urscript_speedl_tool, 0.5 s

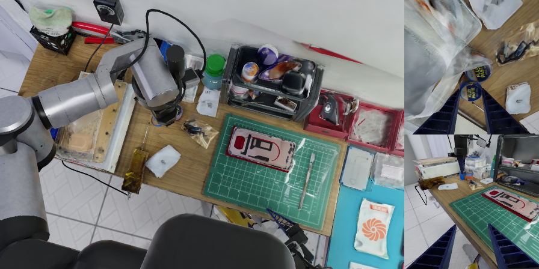R 138 1031 31, -58 22 79, 81 0 59, 55. L -107 1040 296, 1 100 0, 53 0 -85, 37. Camera 1082, 0 97 23, 100 0 0

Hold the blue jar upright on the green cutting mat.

speedl(in_tool([-0.004, 0.001, 0.017, 0.00, 0.00, 0.00]), a=5) # right
rq_move(117) # right
speedl(in_tool([-0.032, 0.050, -0.076, 0.00, -0.01, -0.01]), a=5) # left
rq_move(255) # left
